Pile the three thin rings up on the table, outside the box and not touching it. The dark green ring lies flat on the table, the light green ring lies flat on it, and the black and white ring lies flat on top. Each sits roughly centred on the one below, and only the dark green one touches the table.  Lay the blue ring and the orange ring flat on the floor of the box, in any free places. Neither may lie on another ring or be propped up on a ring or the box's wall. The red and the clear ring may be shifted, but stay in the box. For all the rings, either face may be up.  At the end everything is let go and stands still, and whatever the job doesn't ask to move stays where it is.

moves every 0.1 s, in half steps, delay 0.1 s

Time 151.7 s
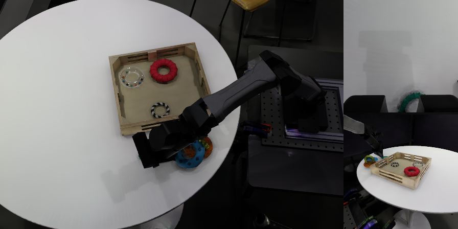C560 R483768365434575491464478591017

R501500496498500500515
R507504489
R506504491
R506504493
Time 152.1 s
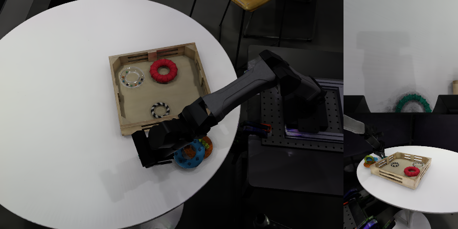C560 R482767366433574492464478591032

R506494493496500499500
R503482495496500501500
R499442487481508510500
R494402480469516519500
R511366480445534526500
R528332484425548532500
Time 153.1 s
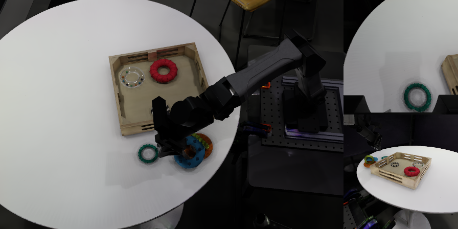C560 R493746365421560484496520598032

R588412521419546514500
R589418523417546513500
R592428528419544514500
R595438533421542514500
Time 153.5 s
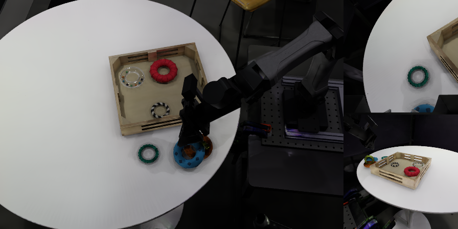C560 R508740369417553482516553583032

R592466536432536511500
R589490540441532507500
R573506540458526504500
R563516537470520503500
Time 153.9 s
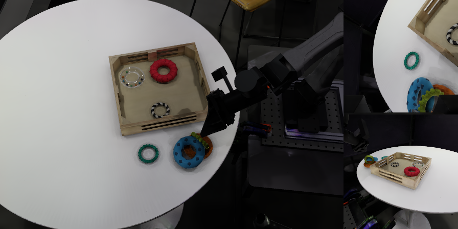C560 R524742375414548481527573562032

R541506528483514504500
R527498523488510505500
R513486515492508508500
R509482512494508509500
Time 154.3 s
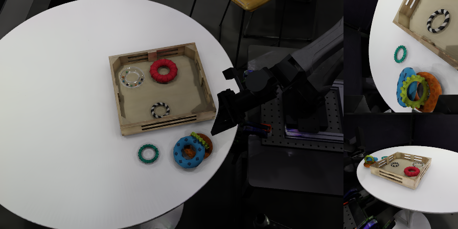C560 R529745377415548481530577557032

R507482512496506507500
R507482512498506508500
R507484512498506508500
R507484512498506508500
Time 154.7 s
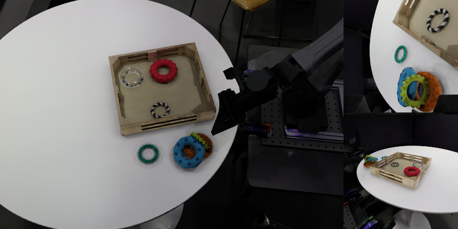C560 R529745377414547481530577555032

R505486512499506506500
R500492508
R499500506
R501506502
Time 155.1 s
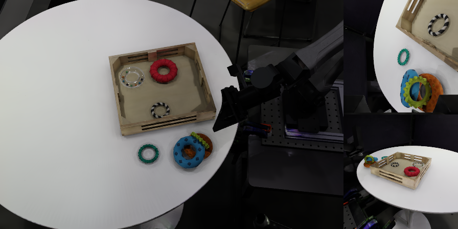C560 R529742378412544482529579554032

R502506500
hold
hold
hold
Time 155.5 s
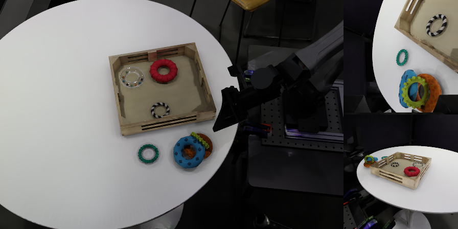C560 R529743378412545483530579554032

R492502500500500498500
R484504500503502497500
R464514498504504493500
R446520493505504489500
R439522488507504489500
R440516486504504491500
R452512485503502495500
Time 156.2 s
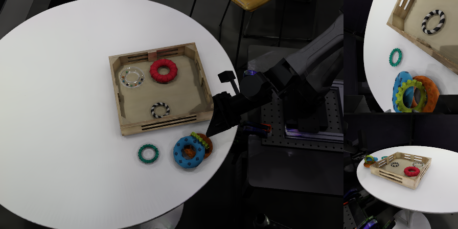C560 R524750376416552486536574557032

R460512486503500495500
R471504491
R473496492
R477490494
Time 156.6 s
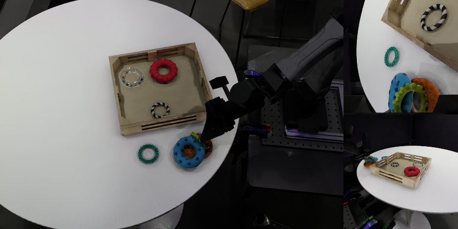C560 R521753375418555487539571558032

R477488494
R479486495
R479484495
R479484495
R479484495
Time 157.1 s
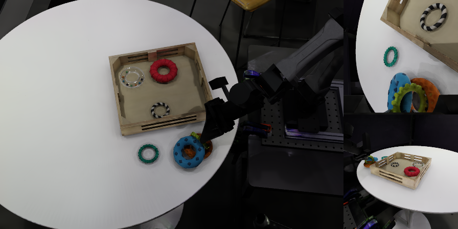C560 R521753375418555487539571558032

R482488496
R490494500
R495502503
R499504504
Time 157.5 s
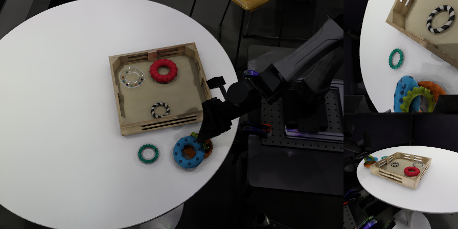C560 R519752374417554487538572558032

hold
hold
hold
R502500499500500498475
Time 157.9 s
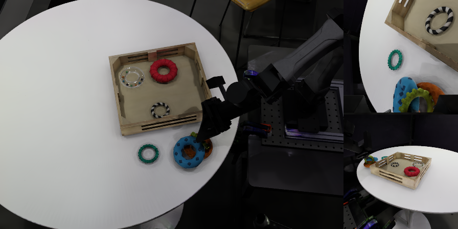C560 R518752374417554487538572558032

R502500499500500498475
R502502499500500498488
hold
R502504499
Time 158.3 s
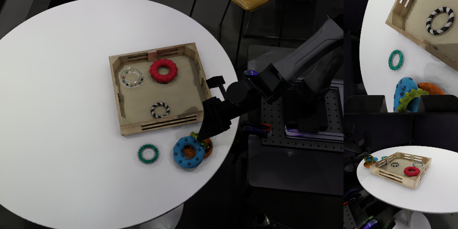C560 R518751374417554487538572558010

R502504499
R502502499
R504504499
R504504501
R504506501
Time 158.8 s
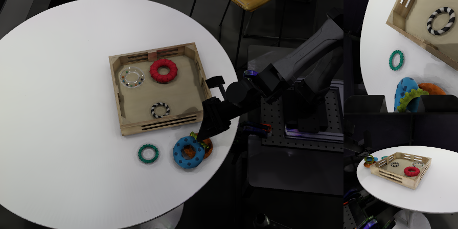C560 R518751374417554487538573557010

R504506501
R504504501
R502502500
hold
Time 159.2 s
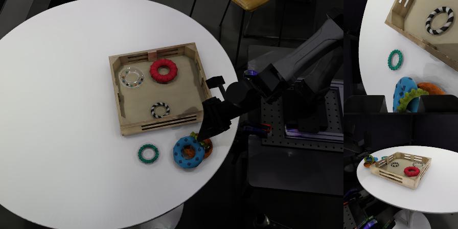C560 R518752374417555487538572558010

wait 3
R500496502
R499492504500500502500
R501484506497500505500
R502474511496502507500
R510464519502500511500
R518454527505496514500
R530444540527484517500
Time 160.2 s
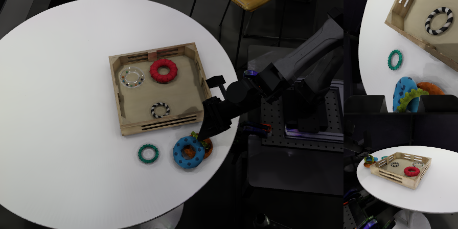C560 R519749375416553487537572558010

R539448550548474515500
R516468537570462508500
R488482518584454501500
R456490502591446499500
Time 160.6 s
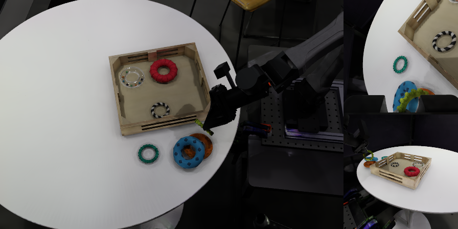C560 R520740379415550487522557579010

R447510498596442494500
R451530501599440489500
R454536502600436485500
R453534499598434486500
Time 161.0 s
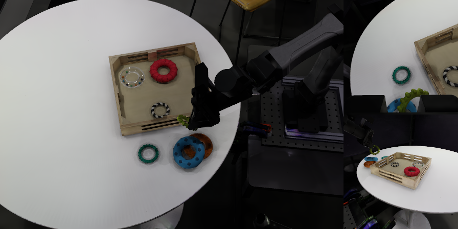C560 R508740378419557489499517599010

R451530497596430486500
R452532493594428485500
R450534492592426485500
R451536489583430487500
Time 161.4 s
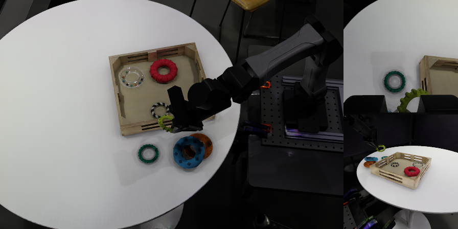C560 R497742376425566491467476591010

R448538484577434487500
R452542476558446489500
R451546472543458492500
R468558478529472488500
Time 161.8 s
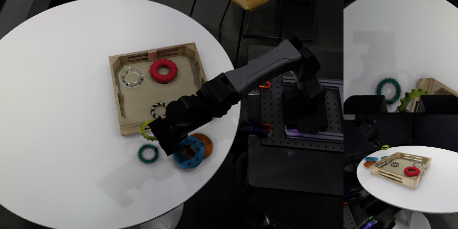C560 R488746373430571492446455571010

R481566483522482487500
R496558489515488487500
R504544491511490490500
R506524491505492495500
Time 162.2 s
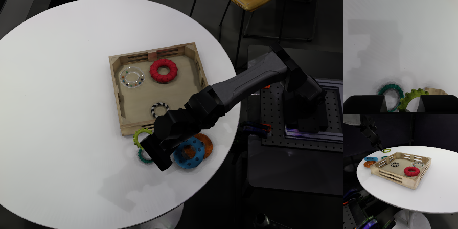C560 R484755371435576494438452562010

R502512492502494499500
R502510492
R502510492
R502510492
R502510492
R502510492
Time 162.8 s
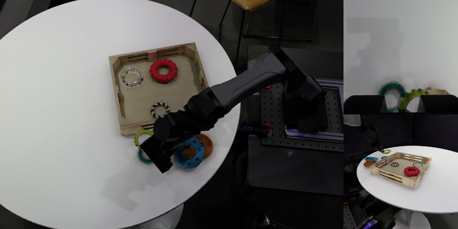C560 R484755371435576494437451561010

R502510492
R501510496
R500510498
R500508500
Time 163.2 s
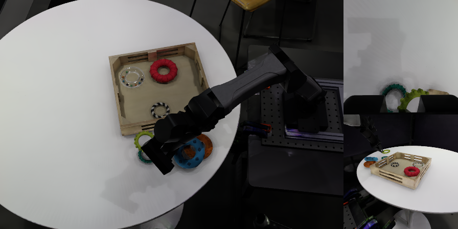C560 R485756370435576493436451559010

R500508502
R500506502
R498504500
hold
